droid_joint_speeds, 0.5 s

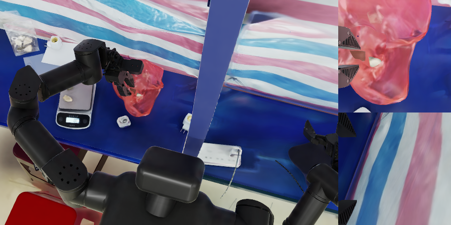R joints 3 -24 -34 -121 10 57 68, 483 -447 166, 75 29 -59, 38 -93 2, 108. L joints -82 60 -101 -93 22 27 -58, 458 265 31, 0 -24 -97, -100 0 0, 29. Camera -104 -54 1572, 31 9 -95, 27 -96 0

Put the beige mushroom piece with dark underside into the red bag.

[0.00, 0.00, 0.00, 0.00, 0.00, 0.00, 0.00, 0.00, -0.09, 0.04, 0.01, -0.08, -0.01, 0.06, -0.09, 0.62]
